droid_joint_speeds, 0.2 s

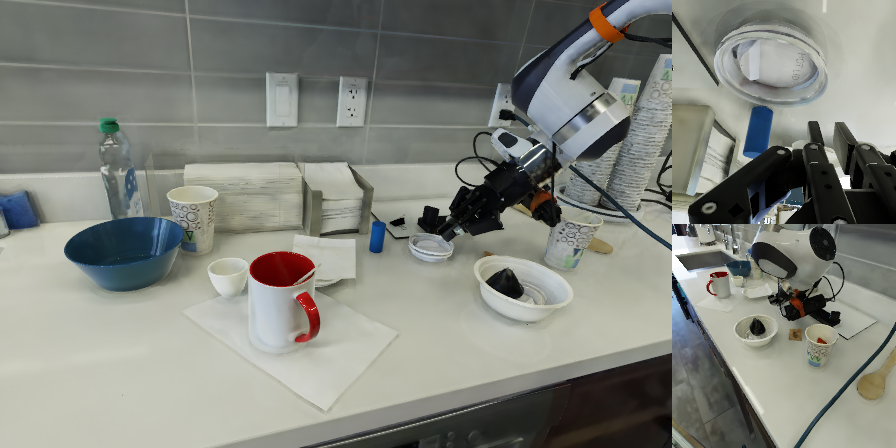R joints -46 19 25 -127 58 139 -131, 571 -95 74, 39 56 -73, -87 49 -9, 12. Camera 217 506 395, 67 -60 -44, -64 -77 8

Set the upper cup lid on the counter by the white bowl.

[0.00, 0.09, 0.03, -0.06, 0.24, 0.18, -0.35, 0.86]
